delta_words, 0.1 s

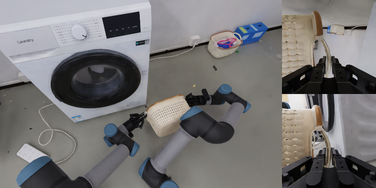R 311 984 528, -100 -7 -7, -8 15 99, 11. L 20 984 414, 78 4 62, -62 14 77, 12. Camera 1196, 0 86 51, 100 0 0

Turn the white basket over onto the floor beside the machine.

R right 17 down 3 away 5 tipnear 5 cw 1 tipright 2 close 2 L right 15 down 1 away 7 tipnear 5 tipright 2 close 1
